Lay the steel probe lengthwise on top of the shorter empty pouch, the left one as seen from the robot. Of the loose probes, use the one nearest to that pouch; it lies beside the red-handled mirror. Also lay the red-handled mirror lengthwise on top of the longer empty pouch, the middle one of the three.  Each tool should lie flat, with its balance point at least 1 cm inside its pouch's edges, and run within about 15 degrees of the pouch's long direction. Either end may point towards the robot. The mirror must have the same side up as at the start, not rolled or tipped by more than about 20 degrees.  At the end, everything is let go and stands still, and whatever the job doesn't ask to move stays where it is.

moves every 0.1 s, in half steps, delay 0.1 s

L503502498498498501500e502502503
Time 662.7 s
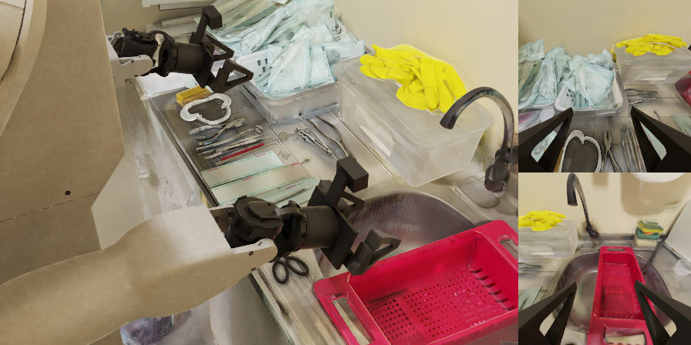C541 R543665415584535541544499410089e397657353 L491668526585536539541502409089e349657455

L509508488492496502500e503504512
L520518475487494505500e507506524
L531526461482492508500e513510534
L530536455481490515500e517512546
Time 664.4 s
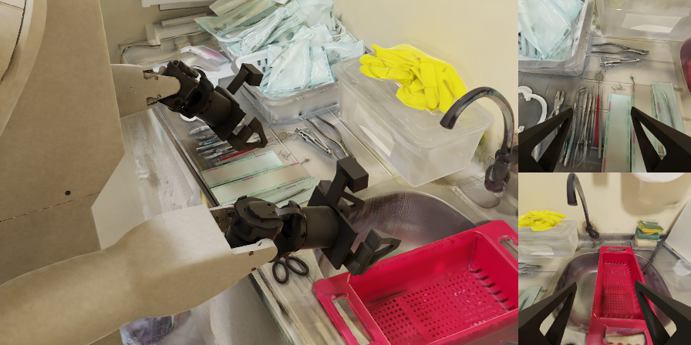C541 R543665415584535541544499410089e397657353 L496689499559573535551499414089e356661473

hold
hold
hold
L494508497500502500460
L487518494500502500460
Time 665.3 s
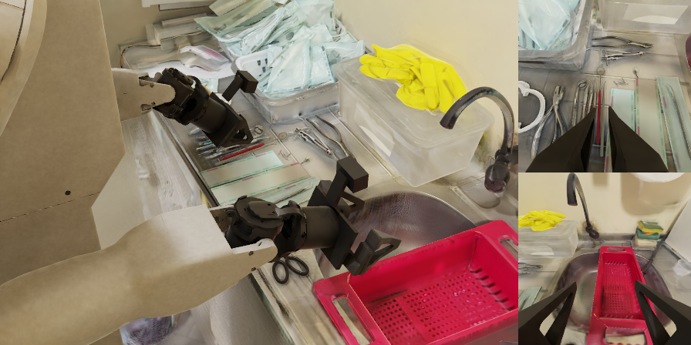C541 R543665415584535541544499410089e397657353 L493692498559573535551500414014e353660475

L493512495
L490516494
L493514495
L494512494
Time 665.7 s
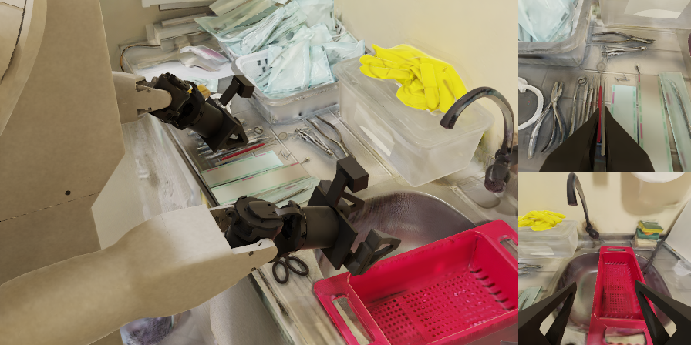C541 R543665415584535541544499410089e397657353 L492695498559573535550500414008e351659475

L494512494498502501500
L494510494
L495510496
L498506497
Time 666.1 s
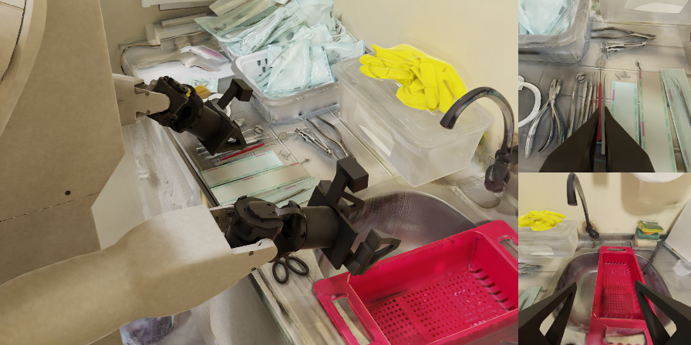C541 R543665415584535541544499410089e397657353 L491696497559573534550500413008e350658475

L498504497
L498502497
L498502497
hold
hold
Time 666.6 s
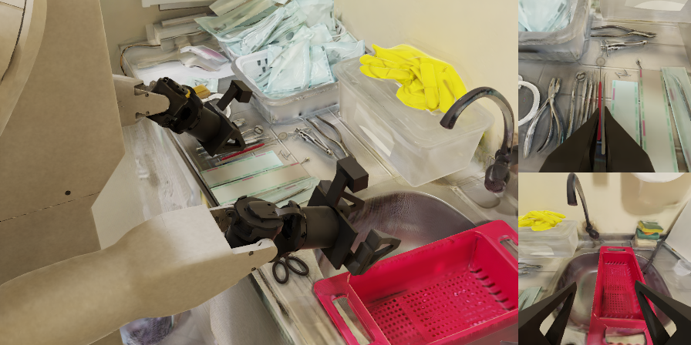C541 R543665415584535541544499410089e397657353 L491697497559573534550500413008e350658475

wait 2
L502502496
L503504494
L504506495
L503506498
L504504500
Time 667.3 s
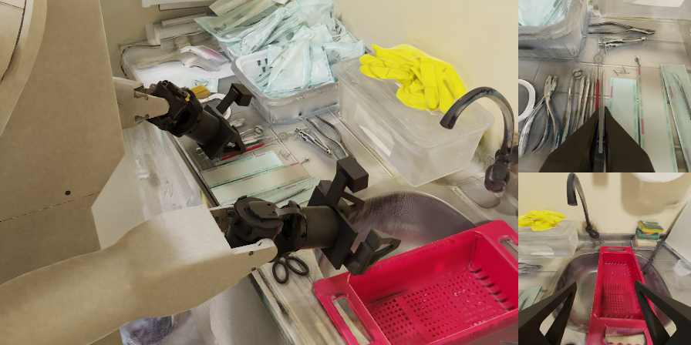C541 R543665415584535541544499410089e397657353 L491698496559573533549500413008e350658475

L503504501
L503502501
hold
hold
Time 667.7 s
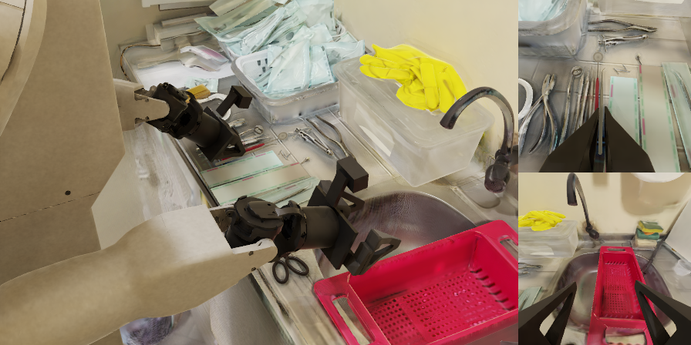C541 R543665415584535541544499410089e397657353 L491699496559574533549500413008e350658475

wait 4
L500504500
L500506500
L500506500
L500508500
L500508500
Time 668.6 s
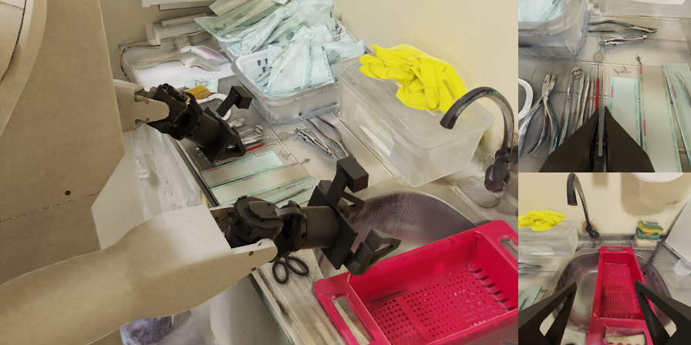C541 R543665415584535541544499410089e397657353 L491699496560573534550500413008e350658475

L499506498
L499506498
L499506498
L497506499
L496506498
L497506499
L499504498
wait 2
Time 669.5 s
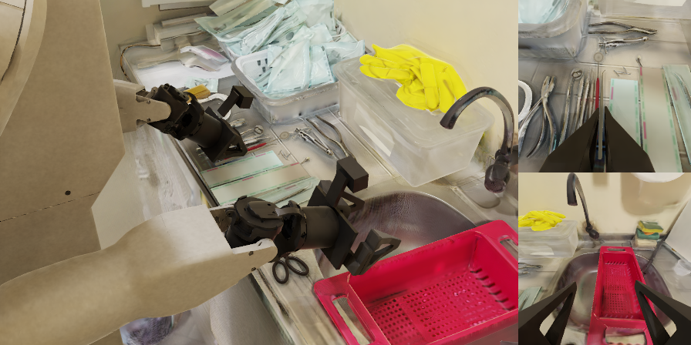C541 R543665415584535541544499410089e397657353 L492699496560573534549500413008e350659475

hold
L499496498
L499492498
L501490497
L501490497
L502490499
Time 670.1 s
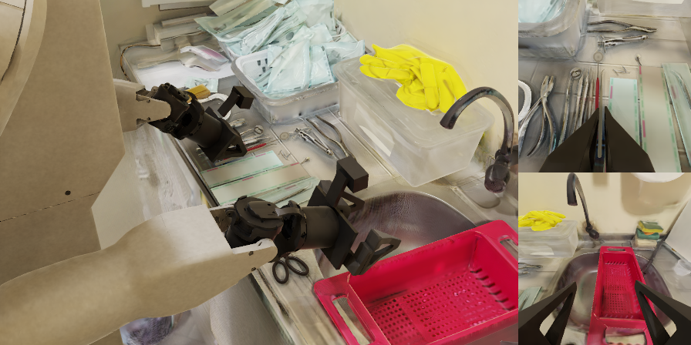C541 R543665415584535541544499410089e397657353 L491699496559573533549500413008e351659475

L503490498
L502490499
L502490499
L503492501
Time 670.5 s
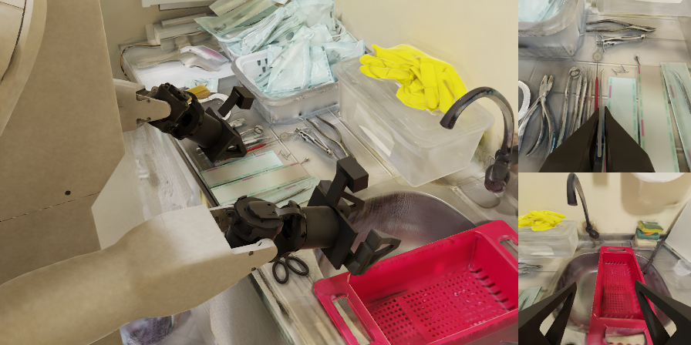C541 R543665415584535541544499410089e397657353 L491699495559574533549500413008e351659475

L501494502
L501496502
L501496502
hold
L501502502
L501506502
L501508502
L501508502
L501506502
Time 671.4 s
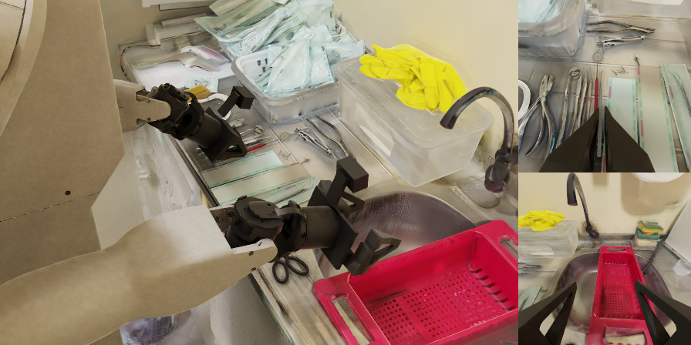C541 R543665415584535541544499410089e397657353 L491699495559573533549500413008e351659475

L500504500
hold
hold
hold
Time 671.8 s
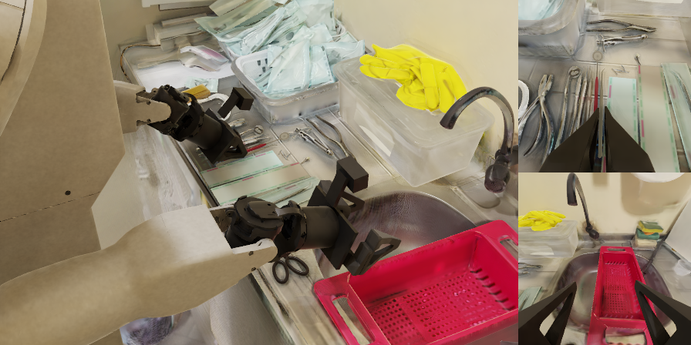C541 R543665415584535541544499410089e397657353 L491700495559573534549500413008e351659475

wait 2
L499496503
L499492503
L499494505
L497500506
L497504506
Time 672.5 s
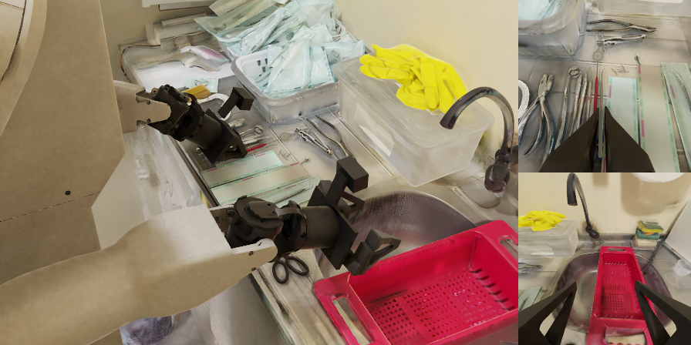C541 R543665415584535541544499410089e397657353 L491699495559573534549500413008e351659475

L498508504
L498506501500502500495
L498502501500500500495
hold
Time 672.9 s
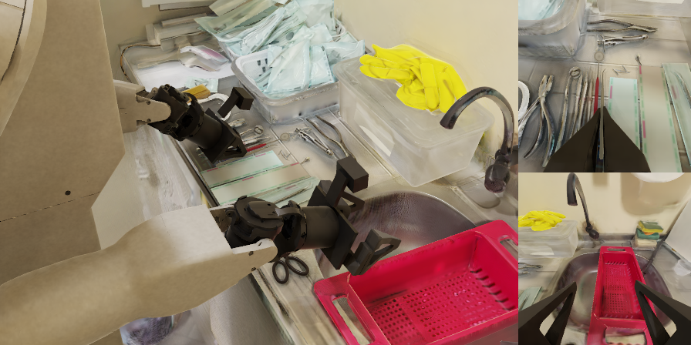C541 R543665415584535541544499410089e397657353 L491700496560573533549500413004e350659476

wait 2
L498488497500502500504
L498474492500504500500
L497468479500506500500
L496466470500506500500
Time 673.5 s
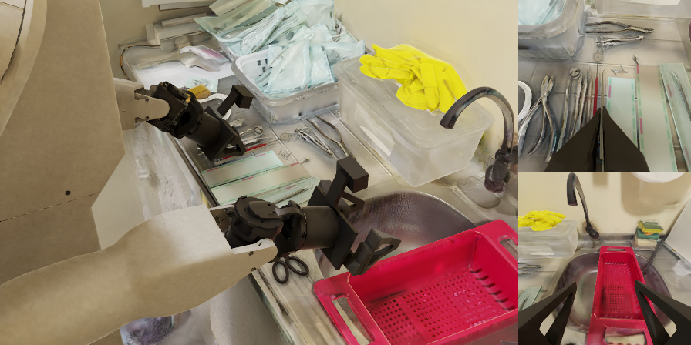C541 R543665415584535541544499410089e397657353 L491696494560573532547500412004e350658475

L496484465500506500500
L496496470
L497500479500502500500
L496506486500502500500
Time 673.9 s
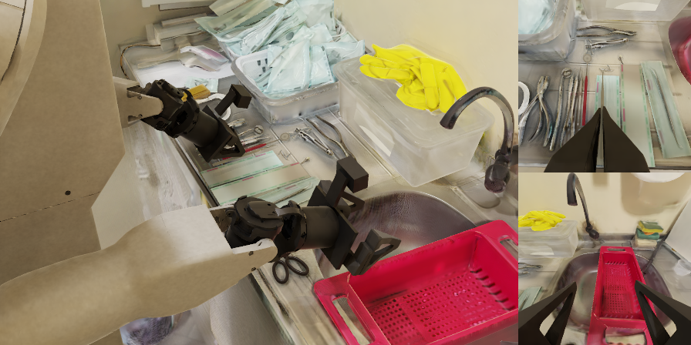C541 R543665415584535541544499410089e397657353 L491694488561573529544500410004e349658475

L497510490
L498512492500502500500
L499512494
L500512496
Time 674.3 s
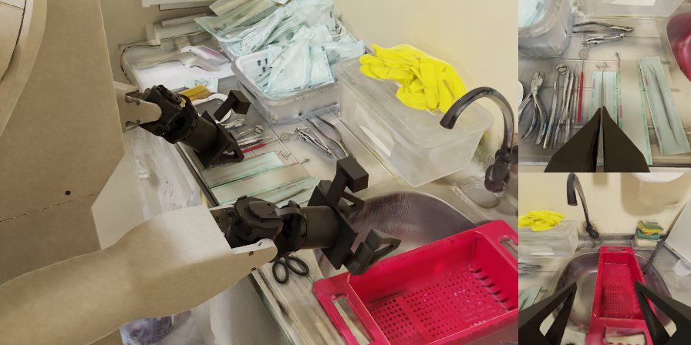C541 R543665415584535541544499410089e397657353 L490696486562573529543500410004e348658475

L501512497502502499500
L499508498
Le498500497
Le499500491
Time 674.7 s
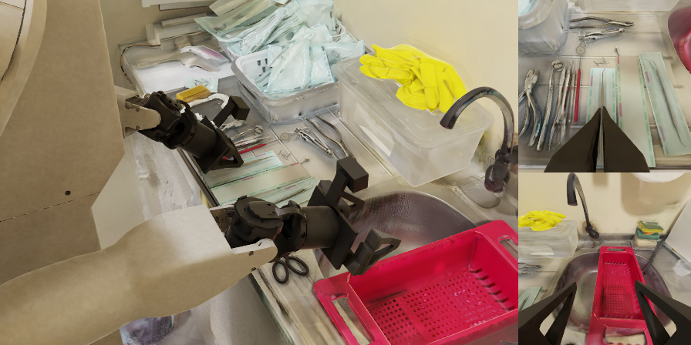C541 R543665415584535541544499410089e397657353 L490698486562573529542500409003e348657475

hold
hold
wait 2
L502504499
L502508499
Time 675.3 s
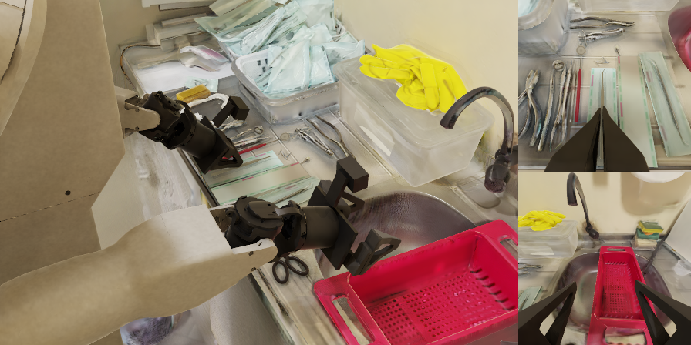C541 R543665415584535541544499410089e397657353 L490698486562573529542500409003e348657475

L501506502500500500514
L501502502500500500511
L503500501500500500506
hold
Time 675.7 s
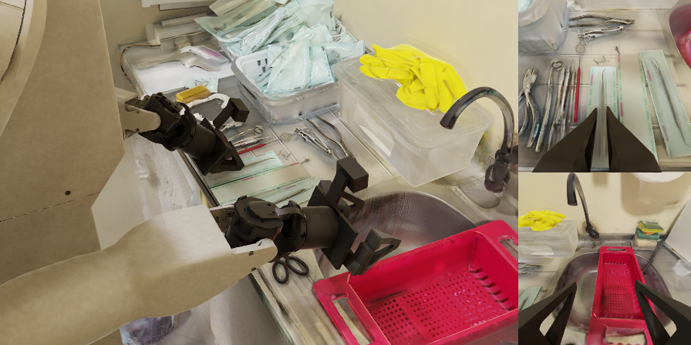C541 R543665415584535541544499410089e397657353 L490699486562573529542501409014e348657475

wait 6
L500490500
L500482500
L506478515
L512474530499496498500
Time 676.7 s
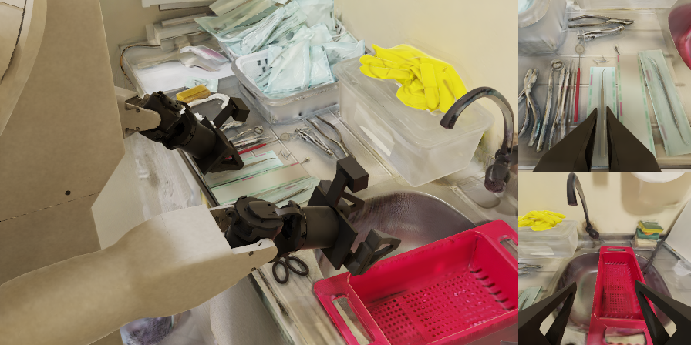C541 R543665415584535541544499410089e397657353 L490697486562574528542500409014e348658475

L518484543
L521490541500496500500
L520494535500496500500
L516500528
